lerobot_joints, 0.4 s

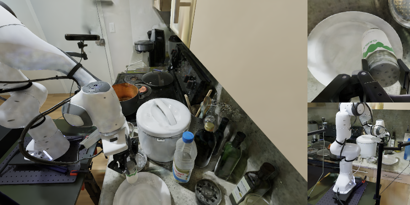R joints 9 -5 -34 -141 -9 149 12, 472 -223 114, 18 -11 -98, 52 85 0, 39. Camera 556 -519 639, 2 80 -59, 100 -2 0
{"j1.pos": 8.6, "j2.pos": -5.3, "j3.pos": -34.0, "j4.pos": -141.2, "j5.pos": -9.1, "j6.pos": 148.9, "j7.pos": 12.0, "grip.pos": 44}

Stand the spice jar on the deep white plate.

{"j1.pos": 7.0, "j2.pos": 7.8, "j3.pos": -34.8, "j4.pos": -133.1, "j5.pos": 6.8, "j6.pos": 151.6, "j7.pos": -3.0, "grip.pos": 0}
